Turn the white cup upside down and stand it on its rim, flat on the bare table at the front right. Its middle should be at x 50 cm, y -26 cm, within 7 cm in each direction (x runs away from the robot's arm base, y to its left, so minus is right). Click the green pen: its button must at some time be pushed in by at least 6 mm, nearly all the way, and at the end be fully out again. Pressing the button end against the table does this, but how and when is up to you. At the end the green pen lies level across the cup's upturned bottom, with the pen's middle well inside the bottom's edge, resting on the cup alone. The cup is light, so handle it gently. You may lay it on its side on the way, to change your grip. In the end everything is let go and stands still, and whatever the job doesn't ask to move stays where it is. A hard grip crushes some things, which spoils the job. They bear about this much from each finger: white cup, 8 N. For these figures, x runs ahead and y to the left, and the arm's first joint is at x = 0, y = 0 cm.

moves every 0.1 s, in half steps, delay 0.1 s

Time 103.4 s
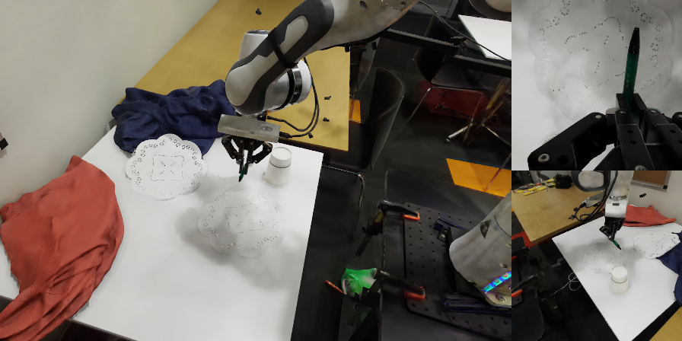C543 R504652409496599487401498517010e575510360

R579474526514504494491
R581480530514504494491
R587484541518504492491
R578486524511504494491
R581490527512504495491
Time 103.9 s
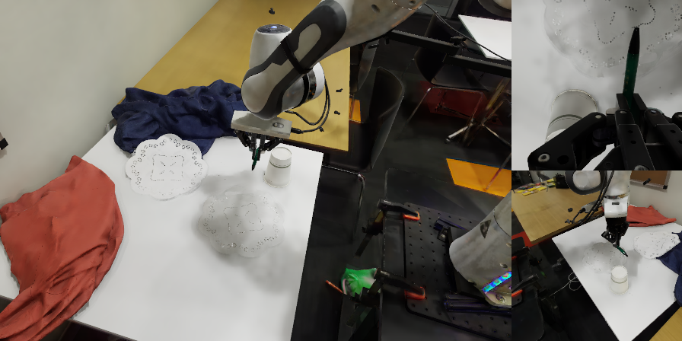C543 R512650422499600503401499517010e576509358

R582494531514504494491
R589498542517504493491
R578500527511504494491
R575506527511504494491
R571510526511504494491
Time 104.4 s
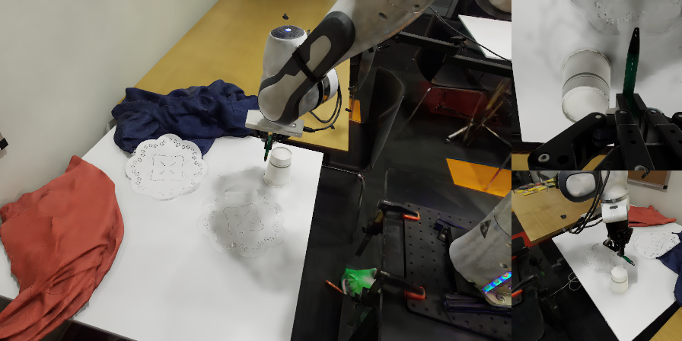C543 R521650433501599516401498516010e576508357

R569514525511504494491
R563514517507506493491
R558518507504506493491
R552520502503506494491
R548520498500504494491
